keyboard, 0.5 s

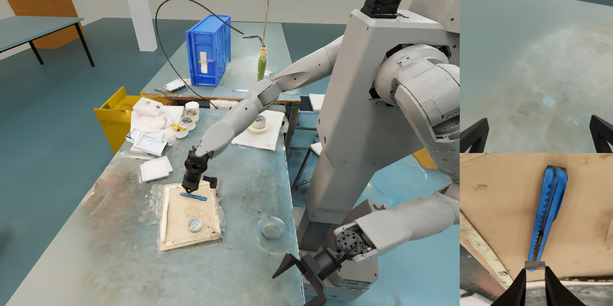R -175 766 618, -28 96 5, -10 2 -100, 17. L 151 669 197, -82 38 -43, -46 0 89, 89. Camera 819, 0 67 75, 100 0 0

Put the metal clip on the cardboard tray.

R> a14 f37 s37 q3 x4 L> x1
